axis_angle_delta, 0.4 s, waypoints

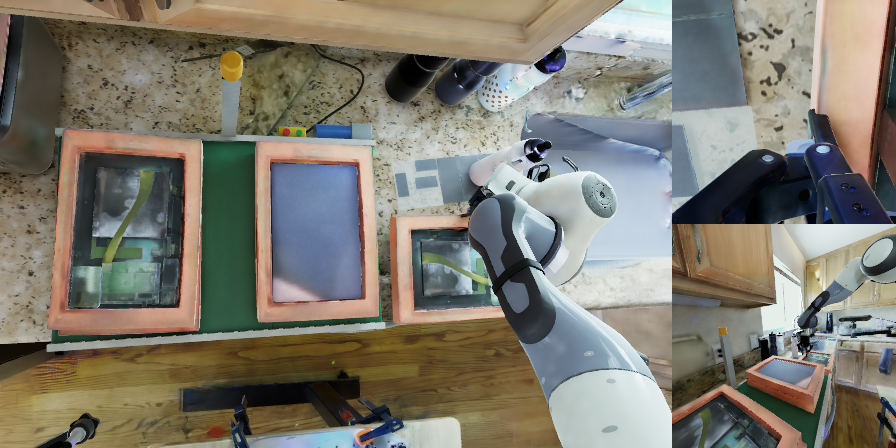R 566 -311 69, 2 5 -100, -100 1 -2, 25. Camera 452 199 934, 13 -25 -96, -4 -97 24

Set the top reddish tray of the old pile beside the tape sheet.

position: -0.9 -0.3 -2.0; rotation: -0.85 0.50 0.16 2.9; gripper: 0.0
